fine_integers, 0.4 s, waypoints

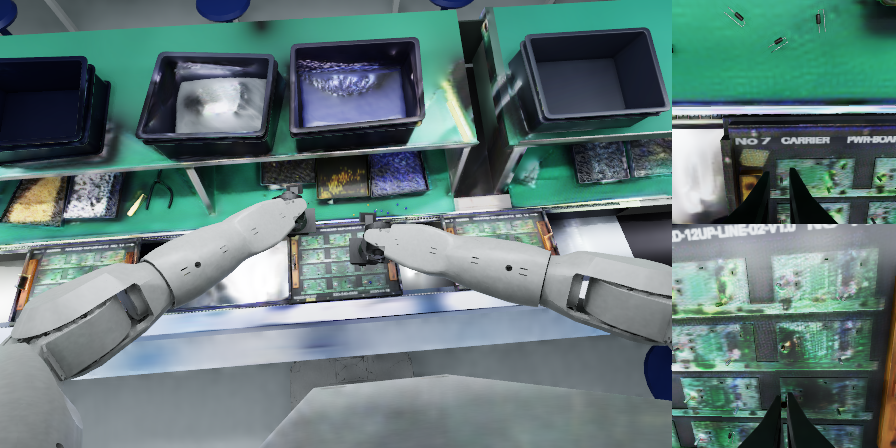R 431 -46 46, 12 8 -99, -7 -99 -9, 4. L 530 127 53, 17 -3 -98, -2 -100 2, 12. Base. Head -6 68. Camera 166 53 944, 38 -3 -92, -9 -100 0
43060,-4613,4551,-30492,1167,-1844,402,53047,12672,5254,31053,-220,2688,1237,0,0,0,-985,11848

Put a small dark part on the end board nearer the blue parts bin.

38467,1012,3863,-30289,-2946,-1157,0,58976,10627,4122,31066,1365,3117,1186,0,7,-1,-985,11848
